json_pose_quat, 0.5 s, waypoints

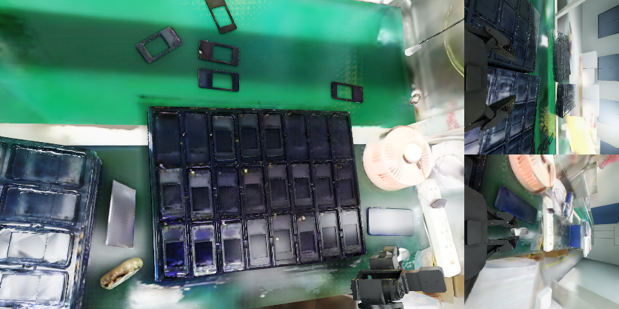R -56 -566 45, -17 -80 -57, -98 20 0, 22. L 482 448 219, 76 -30 -58, -37 -93 -1, 92. Camera 341 80 845, 3 -37 -93, -37 -87 33
{"right": {"position": [-0.056, -0.566, 0.045], "rotation": [0.360, 0.561, -0.687, 0.291], "gripper": 0.022}, "left": {"position": [0.482, 0.448, 0.219], "rotation": [0.084, 0.873, -0.169, 0.451], "gripper": 0.092}}

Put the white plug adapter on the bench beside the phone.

{"right": {"position": [-0.059, -0.566, 0.038], "rotation": [0.361, 0.558, -0.688, 0.289], "gripper": 0.004}}
